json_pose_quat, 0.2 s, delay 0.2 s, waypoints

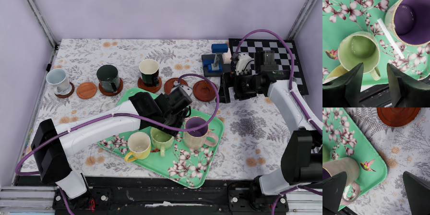R 337 -212 156, 43 50 -75, 41 -85 -33, 89. L 211 -5 165, 44 -28 -86, -51 -86 2, 35. Camera -176 4 948, 51 3 -86, 1 -100 -2
{"right": {"position": [0.337, -0.212, 0.156], "rotation": [0.226, -0.922, -0.154, -0.273], "gripper": 0.089}, "left": {"position": [0.211, -0.005, 0.165], "rotation": [0.079, 0.930, -0.252, 0.256], "gripper": 0.035}}

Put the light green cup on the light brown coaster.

{"right": {"position": [0.338, -0.212, 0.156]}, "left": {"position": [0.208, -0.011, 0.141], "rotation": [0.062, 0.937, -0.242, 0.245], "gripper": 0.036}}
